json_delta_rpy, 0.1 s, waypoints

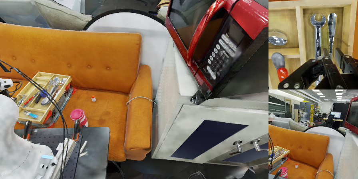R 429 445 210, -10 2 -100, 18 98 0, 17. Camera -125 -418 1092, 61 -2 -80, -3 -100 0

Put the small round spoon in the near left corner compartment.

{"arm": {"position": {"x": -0.3, "y": -10.0, "z": 70.0}, "rotation": {"roll": 0.1, "pitch": -0.1, "yaw": -0.4}, "grip": 0.23}}
